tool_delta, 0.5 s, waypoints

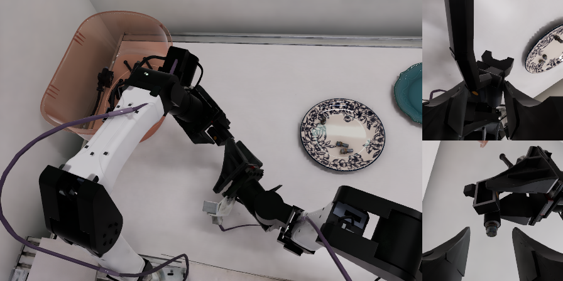R -65 711 308, -57 0 82, -35 -90 -25, 51. L -105 707 352, 26 95 18, 78 -32 54, 43. Camera 876, -15 90 42, 99 16 0

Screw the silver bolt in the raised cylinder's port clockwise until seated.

R502500499500500500449 L500500500500500500457
